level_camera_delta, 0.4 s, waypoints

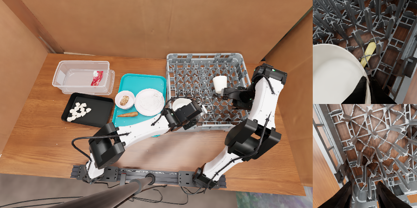R 388 682 289, -3 100 0, 26 1 97, 28. L 181 734 251, 50 78 36, 46 12 -88, 7. Camera 872, 0 92 40, 100 -1 0

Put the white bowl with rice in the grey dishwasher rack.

R500500500500500500499 L512502499506502500493
